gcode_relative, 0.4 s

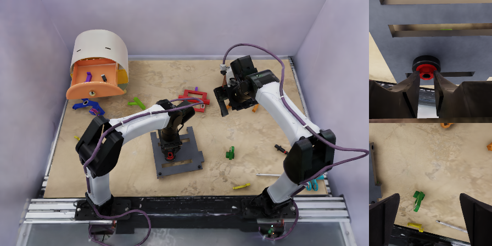R 336 -182 181, 38 13 -92, 36 -93 1, 90. L 206 64 67, 2 8 -100, 20 -98 -8, 21. Camera -162 13 966, 49 -1 -87, -1 -100 0

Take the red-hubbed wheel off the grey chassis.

T2 G91 G1 X12.3 Y49.0 Z38.2 A-0.8 B0.1 C15.2 S0.0
